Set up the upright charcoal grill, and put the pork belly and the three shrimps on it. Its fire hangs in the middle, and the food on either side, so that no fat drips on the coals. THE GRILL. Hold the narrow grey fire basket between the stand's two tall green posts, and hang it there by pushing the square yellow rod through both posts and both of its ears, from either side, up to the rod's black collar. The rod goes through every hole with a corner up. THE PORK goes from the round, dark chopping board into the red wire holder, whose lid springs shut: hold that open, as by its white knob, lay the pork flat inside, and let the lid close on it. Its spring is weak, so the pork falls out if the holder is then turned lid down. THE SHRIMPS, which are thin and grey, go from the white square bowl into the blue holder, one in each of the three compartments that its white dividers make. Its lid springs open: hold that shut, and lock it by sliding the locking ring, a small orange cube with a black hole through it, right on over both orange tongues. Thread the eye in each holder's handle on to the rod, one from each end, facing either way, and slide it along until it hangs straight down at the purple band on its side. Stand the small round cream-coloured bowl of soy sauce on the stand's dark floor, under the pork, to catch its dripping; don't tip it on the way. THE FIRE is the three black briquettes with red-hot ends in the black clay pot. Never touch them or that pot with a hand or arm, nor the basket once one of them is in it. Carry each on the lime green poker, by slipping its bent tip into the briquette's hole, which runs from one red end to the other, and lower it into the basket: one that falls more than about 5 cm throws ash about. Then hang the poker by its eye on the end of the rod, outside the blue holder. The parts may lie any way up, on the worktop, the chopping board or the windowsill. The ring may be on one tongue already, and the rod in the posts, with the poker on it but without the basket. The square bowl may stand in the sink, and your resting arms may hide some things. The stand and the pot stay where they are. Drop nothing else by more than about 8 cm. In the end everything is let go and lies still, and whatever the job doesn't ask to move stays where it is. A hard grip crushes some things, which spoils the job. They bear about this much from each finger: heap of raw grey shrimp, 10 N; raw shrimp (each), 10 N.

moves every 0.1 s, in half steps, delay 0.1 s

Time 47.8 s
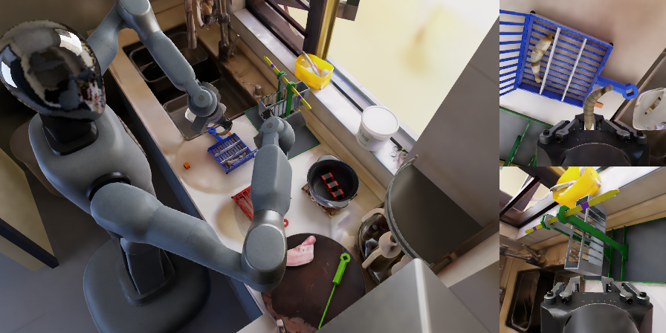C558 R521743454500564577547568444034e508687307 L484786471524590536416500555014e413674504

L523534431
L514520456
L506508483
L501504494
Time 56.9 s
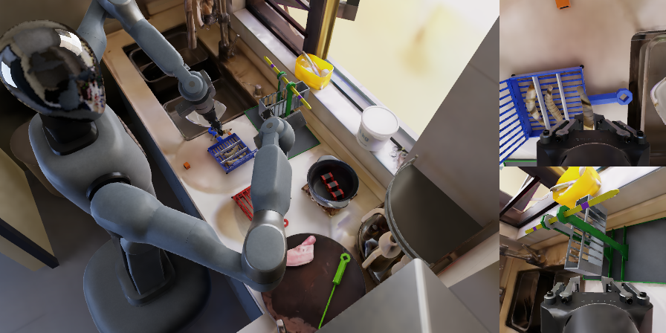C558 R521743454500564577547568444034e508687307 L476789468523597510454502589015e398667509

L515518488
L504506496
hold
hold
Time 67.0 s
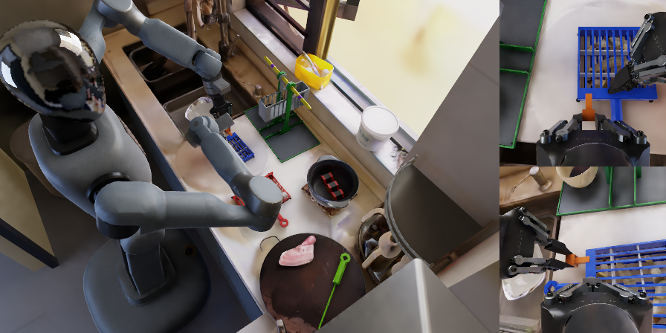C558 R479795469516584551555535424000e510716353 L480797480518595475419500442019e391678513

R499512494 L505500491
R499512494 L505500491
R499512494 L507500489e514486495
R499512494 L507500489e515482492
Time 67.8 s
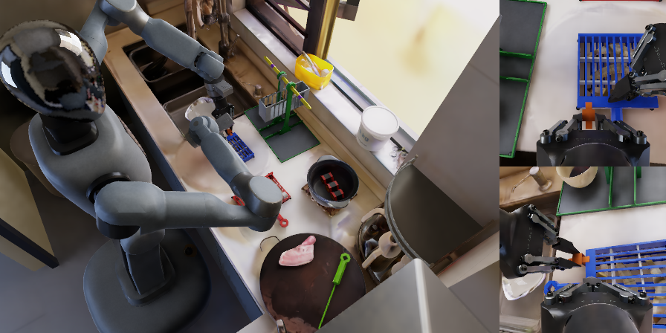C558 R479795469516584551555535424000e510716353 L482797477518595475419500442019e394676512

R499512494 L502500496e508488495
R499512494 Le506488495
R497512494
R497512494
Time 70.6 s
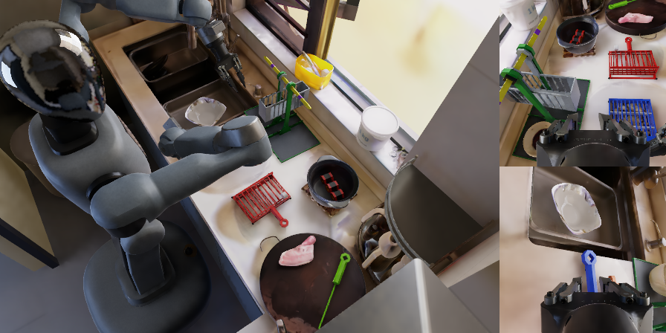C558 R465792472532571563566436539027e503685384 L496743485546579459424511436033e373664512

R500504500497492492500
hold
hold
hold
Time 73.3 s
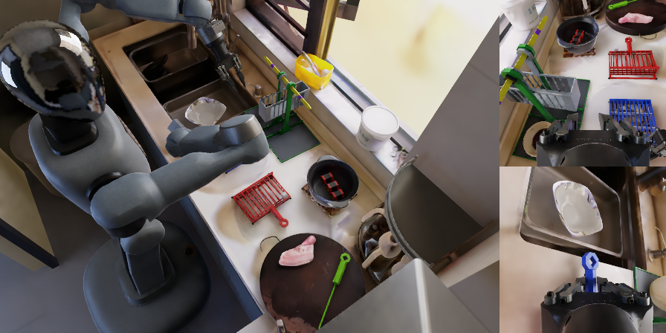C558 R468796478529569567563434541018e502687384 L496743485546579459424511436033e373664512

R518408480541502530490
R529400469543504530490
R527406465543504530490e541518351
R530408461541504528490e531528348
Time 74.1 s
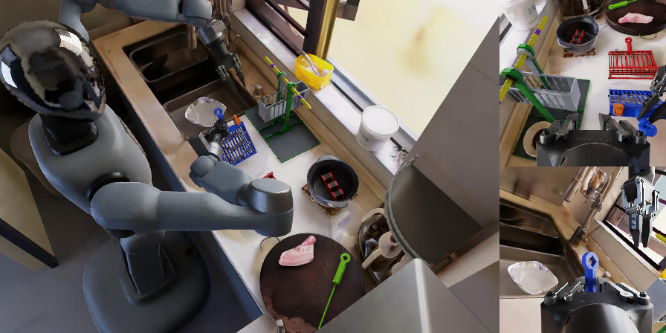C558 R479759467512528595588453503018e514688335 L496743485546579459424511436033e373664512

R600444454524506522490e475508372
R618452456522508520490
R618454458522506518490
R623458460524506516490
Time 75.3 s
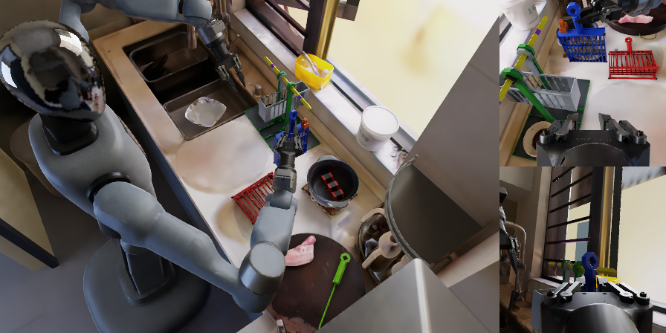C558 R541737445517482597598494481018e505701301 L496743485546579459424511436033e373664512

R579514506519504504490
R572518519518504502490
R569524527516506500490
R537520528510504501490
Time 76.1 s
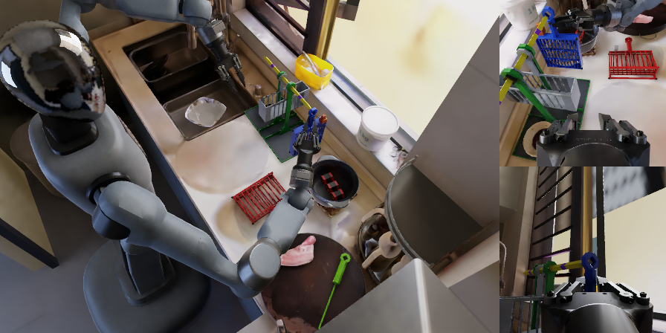C558 R556741453520467592598499479018e502726313 L496743485546579459424511436033e373664512

hold
hold
hold
R499500506
R495502513500502500490
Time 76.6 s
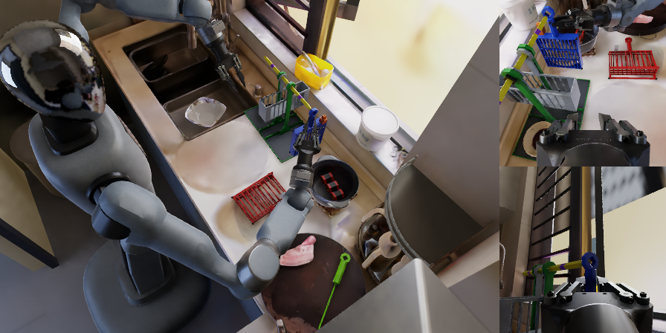C558 R557741453520467592598500478018e501727312 L496743485546579459424511436033e373664512

R492500519
R488500519e482536504
R486500522e476544504
R490500519
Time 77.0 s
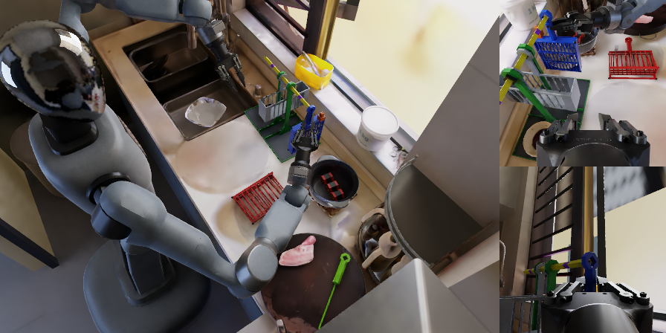C558 R555741456521468592598499478018e500730314 L496743485546579459424511436033e373664512

R485498530
R480498536
R476498543e482538522
R476498543e476546523
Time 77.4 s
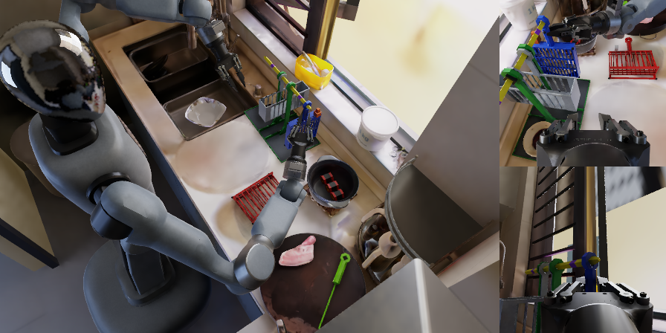C558 R552741462521467592597499478018e498735317 L496743485546579459424511436033e373664512

R481498532
R485498528
R488498521
R491498515e483524510
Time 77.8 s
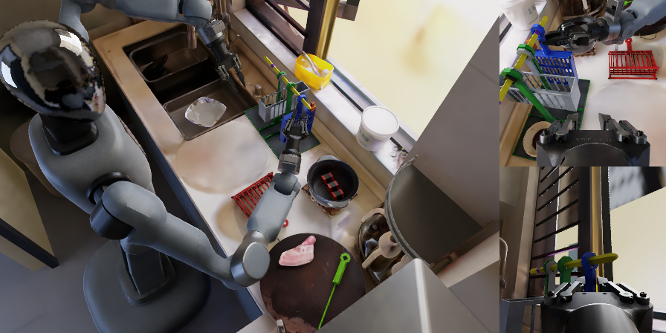C558 R548741469521467592597500478018e496741321 L496743485546579459424511436033e373664512

R497498506e484522504
hold
hold
hold
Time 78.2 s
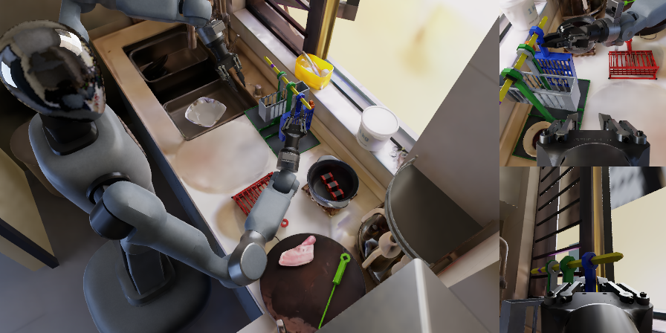C558 R547741470521467592597500478018e494743322 L496743485546579459424511436033e373664512

hold
R500500502500500500515 L507506487
R500500502500500500515 L512512477
R497506486500500500513 L522528443500504502500
R493512473498500500505e479516476 L530538421498504502500
R493524454490502503500e475510450 L538550396496506504500
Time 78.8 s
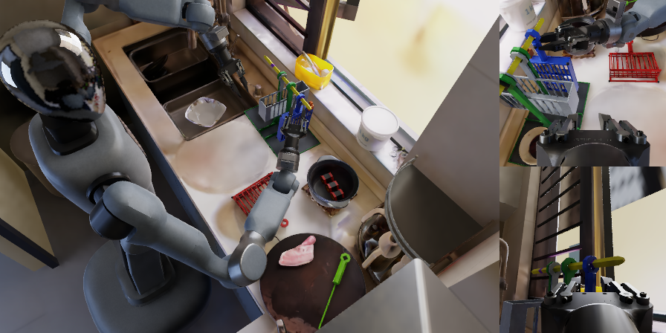C558 R547741469521467592597499478031e493743320 L500746479546579459424511436033e378664512

R493530446482502506500 L541558387496504504500
R505526467459502512500 L544560381496504504500
R514522495440504520500 L542558383496506504500
R511500505436502519500 L544558383496506504500
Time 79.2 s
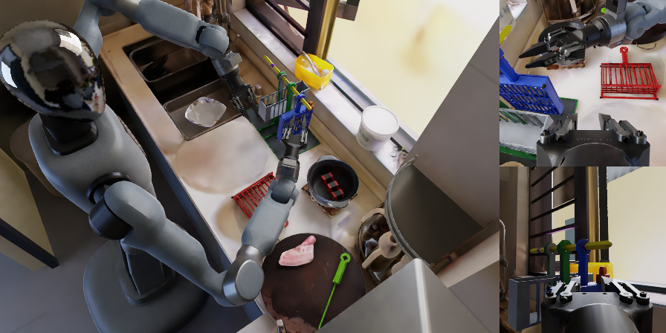C558 R549749461525491596597502475032e492739309 L509757457543579456422507437033e393666510

R507504505434502521500 L545558387496504504500
R513510487438506520500e536450514 L545558389
R515508470444510520500e532454523 L547556389498504502500
R518516442454516521511 L547556387496504504500
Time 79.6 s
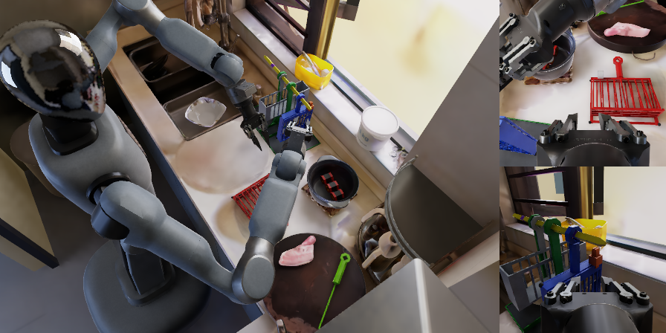C558 R551752459526540588595505469032e500725307 L518768434540579453420504440033e412672504

R517516426460518520511 L547558391496504504500
R518530396464524520519 L543550405
R522528377470528517513 L540544416498502502500
R518536363470530517519 L529528445
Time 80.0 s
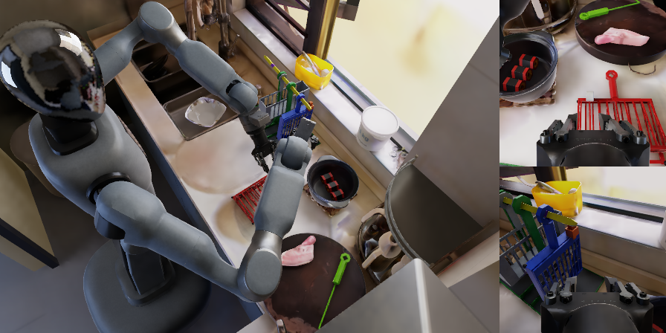C558 R554757442529566569588510453048e504710304 L526779413536579451419501442033e429680494

R516536364470530517513e491390453 L518518464
R512530364472528517520 L511508489
R512530362474528517514 L503502492
R502530361476528519514
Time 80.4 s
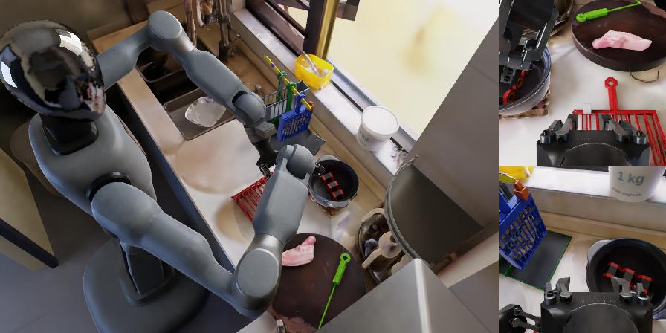C558 R557764415531582548574510434069e502690295 L529782407536579450418501442033e434683490

R492530362476528519507
R482528363478526516500
R472528366480524516500
R464528365482522518500
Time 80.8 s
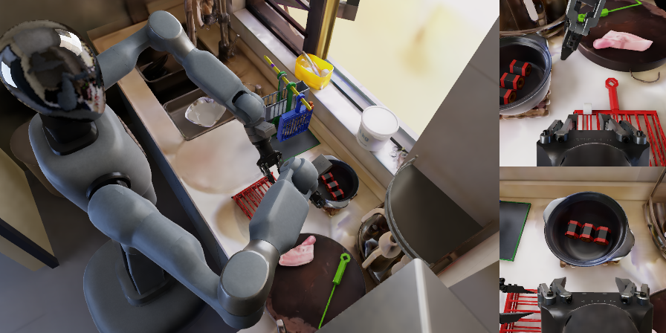C558 R554770388527592528559507420078e496675289 L530782407536579450419501442033e434683490

R462526367482522518500e460424480
R463524369484522518500
R465522373484522518500
R469520395485518516500e474440503
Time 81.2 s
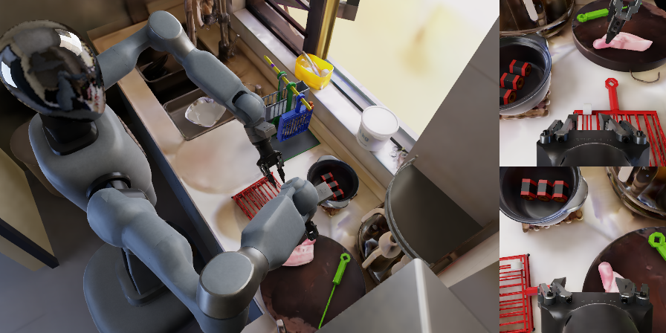C558 R546776362517598513545504411078e489663284 L530782406536579450419501442033e434683490

R477516412487514511500
R484512439491510507500
R488508461494508505500
R496502482e498472516
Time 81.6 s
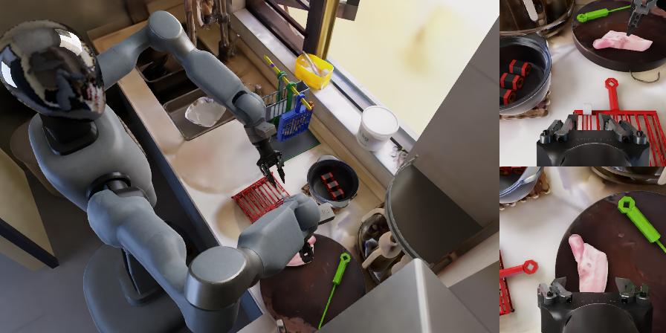C558 R541779347511599505536501407078e485655284 L530782406536579450419501442033e434683490

R499502490e502474518
R501500494
R499502494
R500502496
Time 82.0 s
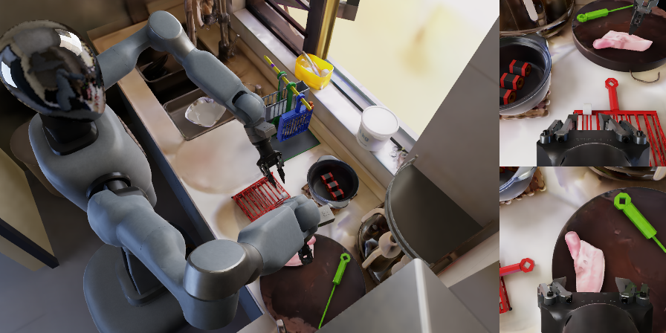C558 R541779346510599504535500406078e485652286 L530782406536579450419501442033e434683490

R500502496
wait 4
R502510502
R502520504
R504536504 L507514493
R505546506500502500500e530494541 L513526485
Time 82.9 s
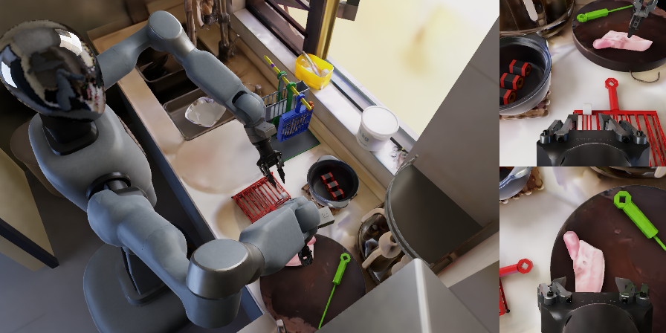C558 R541782346510599504535500406078e487653288 L530782406536579450419501442033e435684489

R502546504e529488545 L516536478
R502540498 L518542480500500500500
R502528496 L515536486
R502516500 L511524493
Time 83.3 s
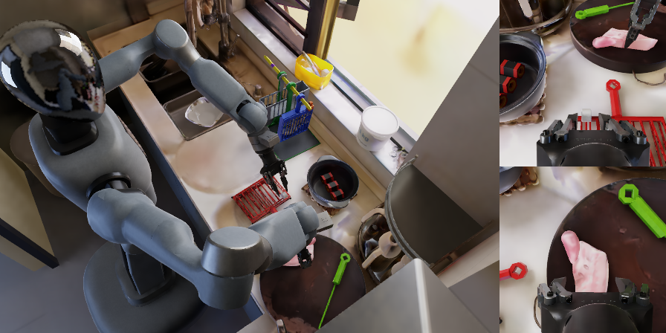C558 R542790346510599504534500406078e492652294 L533789401536579450418500442033e438688485

R502506502e508492515 L508510501
Re506490516 L502504502e498512502
R500502498500500500460 L500502504500500500466e496510504
R500502500500500500460 L500500502498500500466
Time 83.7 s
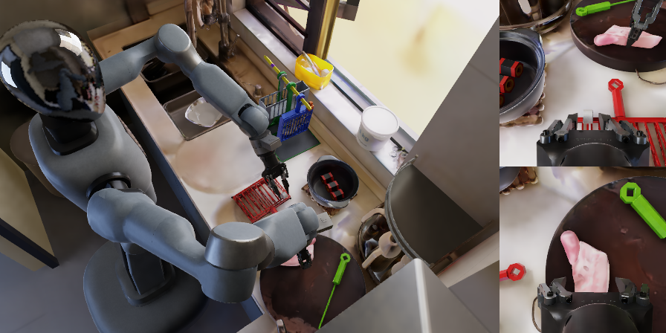C558 R542792346510599504534500406074e493652296 L534791401536579450418500442029e440691484

R500500500500500500460 L500500502500500500476
R500500500500500500460 L500500502500500500485
R500500500500500500460 L500500502500500500485
R500500500500500500460 L500500502500500500485
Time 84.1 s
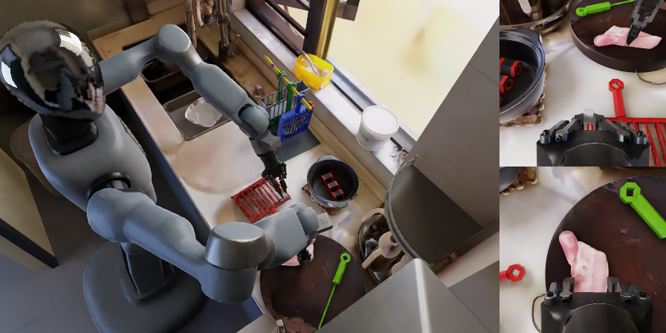C558 R542792346510599504534500406049e493652296 L534791401536579450418500442015e439691484

R500500500500500500460
R500500500500500500460
hold
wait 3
R500500500500500500507 L498486502502500502507
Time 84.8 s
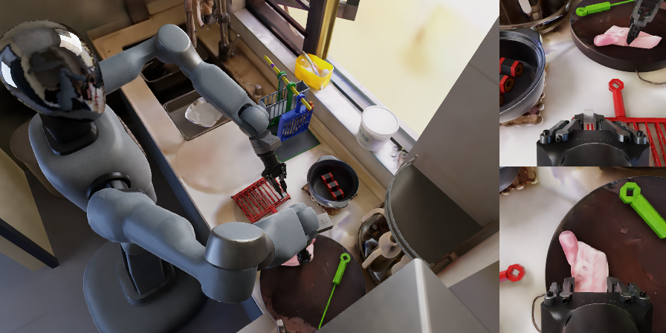C558 R542792346510599504534500406049e493652296 L534791401536579450418500442015e439691484

L498470504
R498480502 L495446507506500503500
R498460502e484470502 L489432511509500505500
R482456540500508496500e488464517 L483428516509502505500
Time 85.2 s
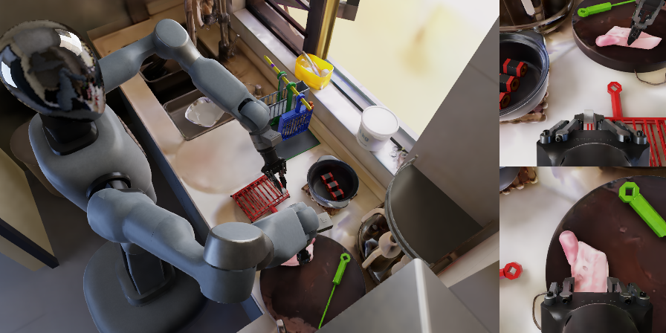C558 R542790346510599504534500406049e492651296 L533785403534582453419500442016e438686485

R463464572501516490500 L478434524507502505500
R446478600503512492500 L473442531507500505500
R444488606504506496500 L468448537509500505500e476424504
R449500614504498498500e536522539 L462460544509502505500e474422503
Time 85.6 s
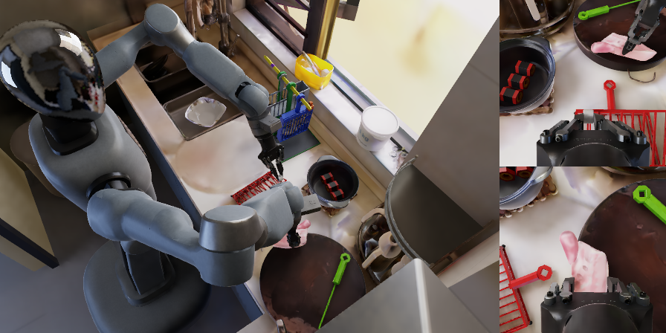C558 R535783360516599504524500403049e493646301 L528772409530585457419500441016e435675488

R455508613504492500500e543546528 L461466550509502505500
R453512615506492501500 L457482555509500507500
R457510615506492501500 L455490555509500507500e470446503
R453510613506490503500 L455502555509500507500e474446497
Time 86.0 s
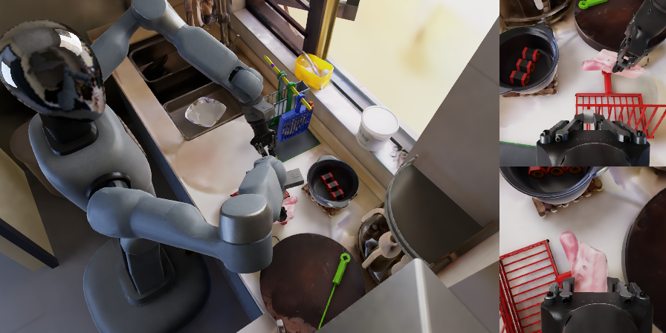C558 R527784383517598507528502404049e501654308 L521767420527589462419500442016e429663489

R453512609509490505500 L453512557511500507500
R441518574505488514500 L460518546509500505500
R434520541504486524500e519590486 L468520537507500505500
R461514514502494516500e508562479 L480518520504502504500e499480488
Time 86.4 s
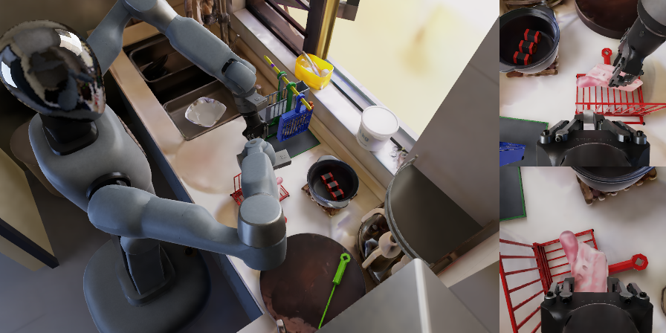C558 R515787400508599512536508407049e508667313 L514767429524591467419500442016e424656490

R493504507 L489514509e505482485
R501498506 L492512505
L492512503
L492510503
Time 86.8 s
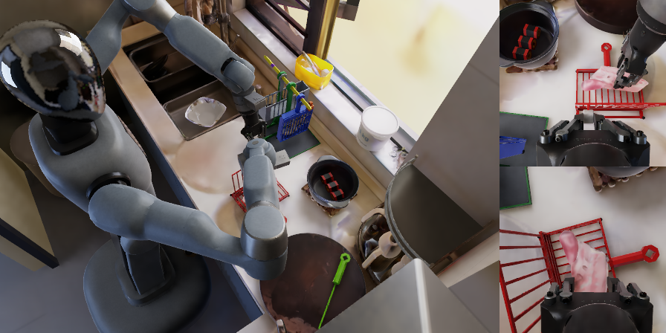C558 R512788402504599512536510407049e509674311 L513767431524592467418501442016e424654489

L492510503
L494510503
L494510501
L494510501
R498514504502500500490 L494510501
R497530508 L494510501
R495544509502500500490 L494510501
R497548506500502498490e508552503 L494510501
R498540500e506554495 L494510501
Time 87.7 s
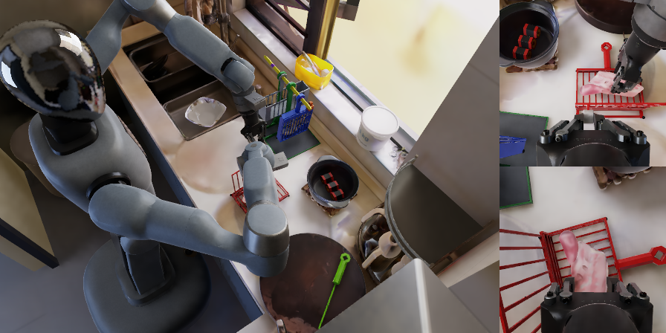C558 R512794404505599513536511407049e510677313 L513767431524592467418501442016e424653489

R496528500 L494510501
R502512500 L494510501
L494510501
R500500502502500500514 L494510501
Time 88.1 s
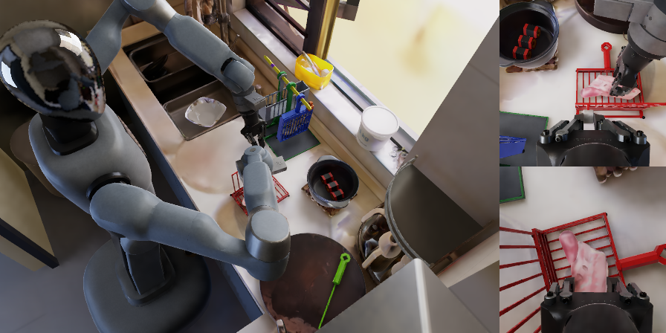C558 R512799403505599513535510407048e510684313 L513767431524592467418501442016e424653489

R500500502502500500513 L494510501
R498500500500500500510 L494510501
L494510501
L494510501
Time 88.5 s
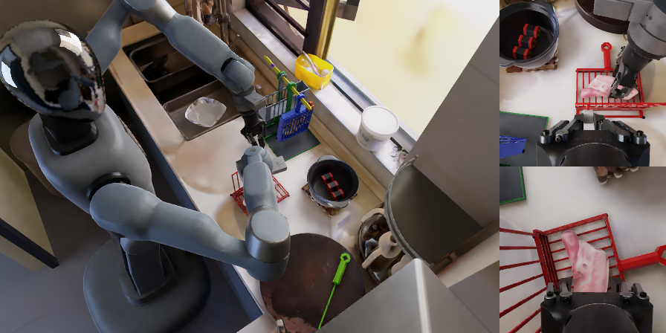C558 R512799404506599513535511407060e510683313 L513767431524592467418501442016e424653489

L494510501
L494510501
L494510501
L494510501
L494510501
L494510501
L494510501
L494510501
L494510501
L494510501
R500478496 L494510501
R499458494 L494510501
R517438488499484492500 L494510501
R528432481498468484500e481494454 L494510501e508482481
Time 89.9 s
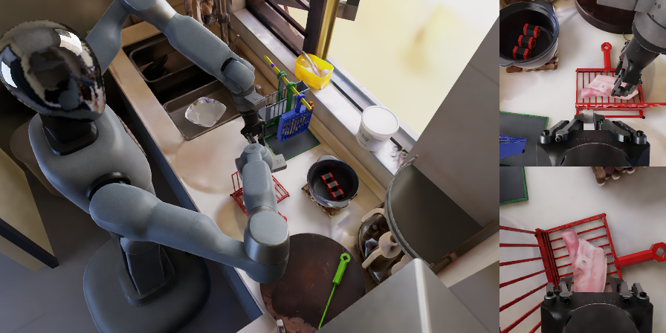C558 R512794402506599513537510408060e509682310 L513767431524592467418501442016e424653489

R552446473495446470500e479500448 L503504492500500500500e512482479
R565468467494428464500 L510500483498500498500
R560480462487424469500 L524496463494498497500
R556484456481428476500 L535494450491498495500
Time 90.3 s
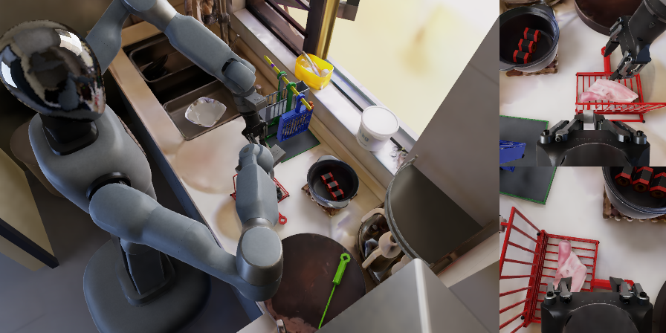C558 R523784397521597514573494432060e505677304 L515767428525591466419500442016e425652486

R553482452472422483494e477292593 L540506442491500495500
R560480438460418484494e467304614 L544514439491500493500
R567476425450418487489e465354612 L542528441491500493500
R557480428449426493492 L537536446491500495500
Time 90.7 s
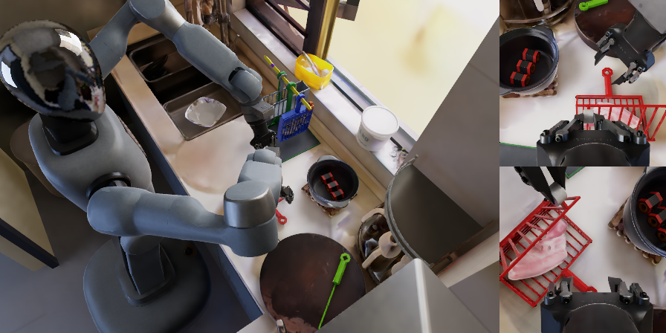C558 R532782389525597508596477487055e501649317 L523768417529587460419500442016e431657483

R548484439451428495489 L533548452491500495500
R547486443453428495492e467436612 L530554457491500495500
R545486443451426495489e462442622 L523564466491500495500e523582508
R546484439449426495493 L519568472491500495500e516590515
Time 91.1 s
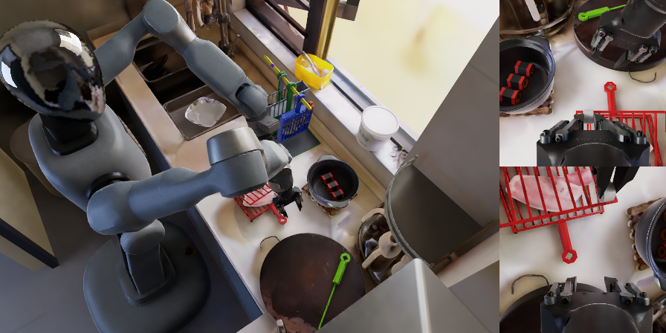C558 R540780377529595489586479547043e495635338 L530777407533583455418501442016e438667481

R544488441451426497489 L512562483492498497500
R542490441452428499492 L507550489496498496500
R540494440450430505492e499506530 L502528496
R538500438447430511495e513516509 L500512498e495532513
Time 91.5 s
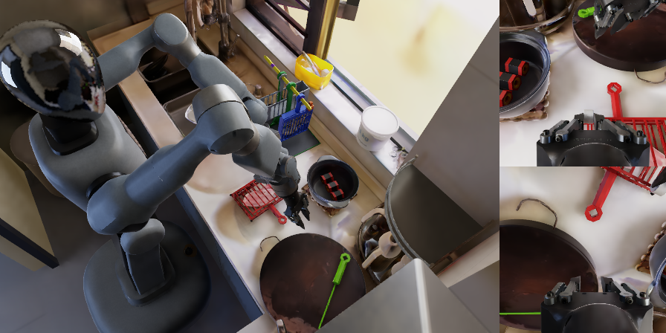C558 R549777366541588476546503589031e490630356 L532787404536580451419500441016e440680483

R542506439447434517500 Le491530515
R544508439446436522500
R550508439444440524500e525536514
R550510439442440526500e537544492
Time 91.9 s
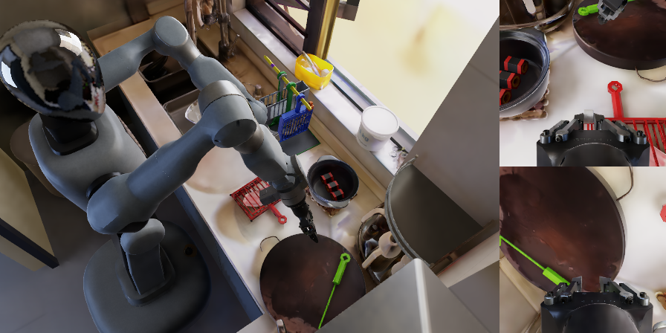C558 R557779354544582464496542590028e492635362 L532788404536580451419501441016e439684484

R549514445446442526500
R547514447446442526500 Le495518509
R539510452454452521500e529540489 Le495520509
R532508459461462516500e534534462
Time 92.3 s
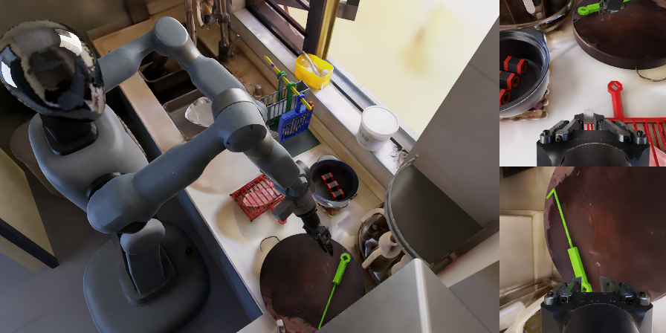C558 R566781343547574452452567556028e497643364 L532788404536580452419501442016e439685485

R521508474477476510500
R513506489487484507500
R507502493494494503500e512508475
R504500496e509506473
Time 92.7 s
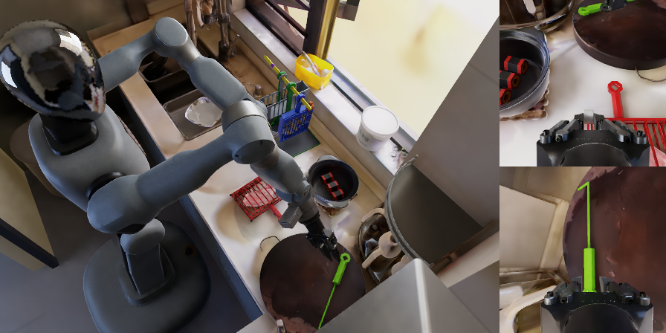C558 R570782338550569448439571536028e501647360 L532788404536580452419501441016e439685485

hold
R504498502
R504498500
hold
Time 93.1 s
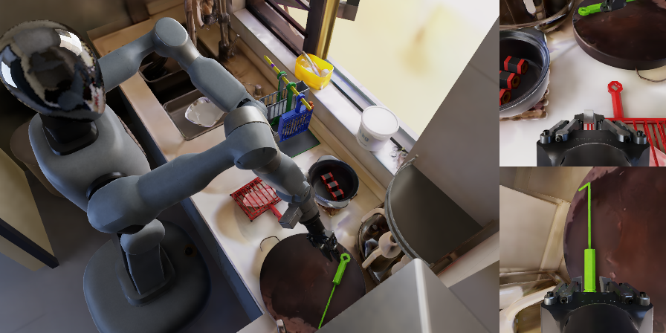C558 R570782338550569448439571536028e502647357 L532788404536580452419501441016e438686485

hold
hold
L493500511498502500490
L484500524
L471502549502502502490
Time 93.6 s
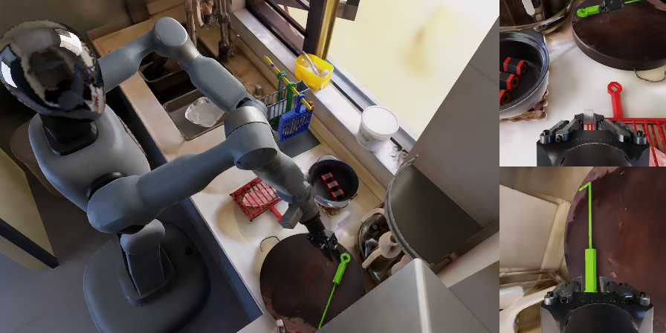C558 R570782338550569448439571536028e502647357 L532788404535579450418500442015e437686487

L460504566502504502490
L455504577e450494547
L453508577502504500490e448498547
L453506571502506500490
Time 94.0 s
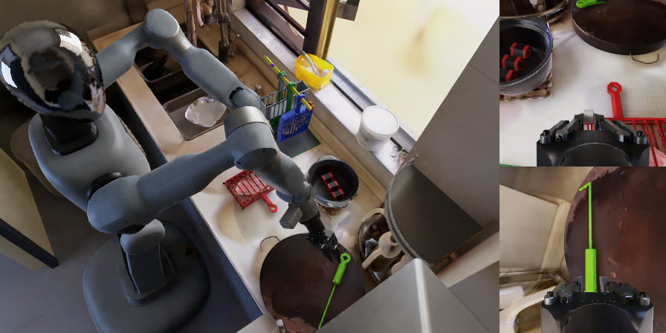C558 R570782338550569448439571536028e502647357 L524787417534579449417500444015e429684494

L455504569
L455504575502504502490
L455504575
L455504575502504502490
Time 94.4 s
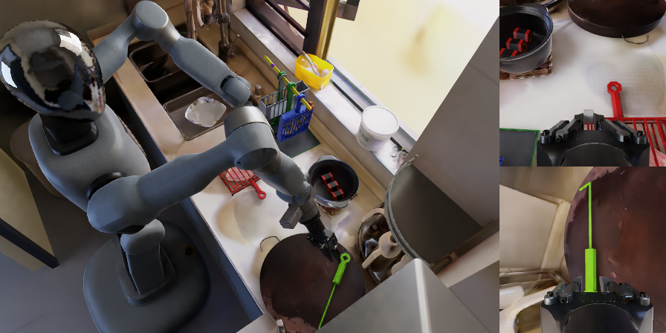C558 R570782338550569448439571536028e502647357 L515788430532579448415500448015e420682501

L455504575500504500490
L455504575500504500490e446500528
L455506577502504502490
L459504570
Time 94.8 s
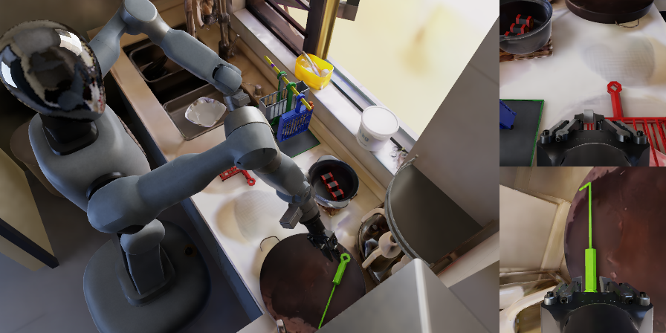C558 R570782338550569448439571536028e502647357 L506788444530579447413500451015e410680507

L461502570502502500490
L466504562
L473504551502502500490
L483502534
